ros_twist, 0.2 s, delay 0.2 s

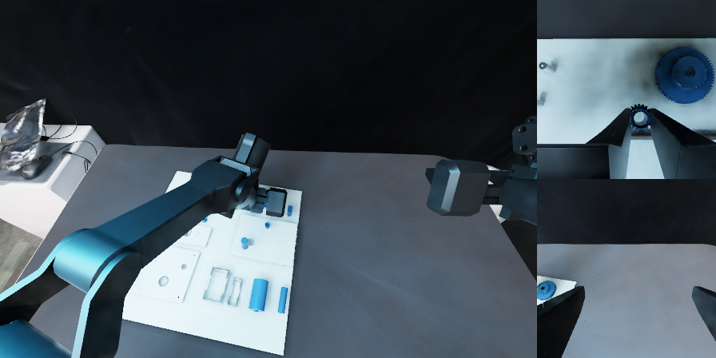R 347 -247 302, 79 2 -62, 0 -100 -3, 86. L 441 81 60, 43 -7 -90, -17 -98 0, 12. Camera 147 39 557, 59 -1 -81, 1 -100 2

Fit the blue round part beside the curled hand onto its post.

right_twist: {linear: {x: 0.000, y: 0.000, z: 0.000}, angular: {x: 0.00, y: 0.00, z: 0.00}}
right_gripper: {position: 0.086}
left_twist: {linear: {x: 0.218, y: 0.289, z: -0.001}, angular: {x: 0.00, y: 0.00, z: 0.00}}
left_gripper: {position: 0.000}
